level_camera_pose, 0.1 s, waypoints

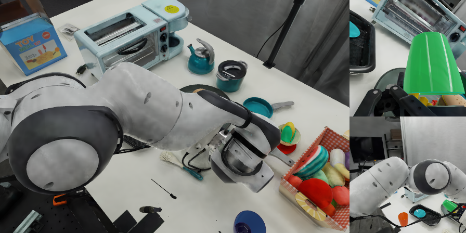R 40 602 473, -56 12 82, 63 -58 52, 76. Camera 688, 0 81 59, 100 0 0
R510651368444512582563442552076

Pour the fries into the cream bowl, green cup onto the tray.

R508645370443513581562442552036
